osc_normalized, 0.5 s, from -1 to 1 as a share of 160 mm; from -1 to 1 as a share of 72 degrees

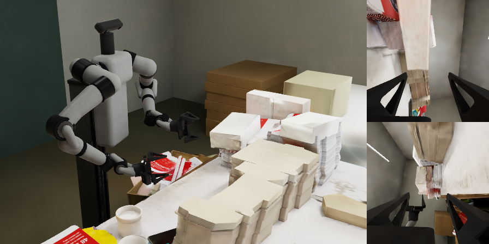R 290 -94 89, 87 49 9, 7 6 -100, 86. L 360 130 190, 99 -10 9, -9 -4 99, 90. Camera 928 -1587 881, -33 88 -34, 94 35 0

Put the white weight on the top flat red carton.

done
